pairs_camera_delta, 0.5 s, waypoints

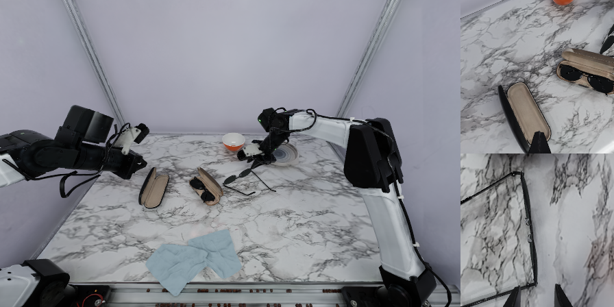R 87 42 714, -49 63 60, -38 -78 50, 29. L -264 32 532, 29 16 94, 88 35 -33, 0. Camera 571, 1 -77 -64

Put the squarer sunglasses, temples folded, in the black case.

R: position x=-15 y=+19 z=+16 rotation rx=+1.0 ry=-1.3 rz=-0.9 grip=-1
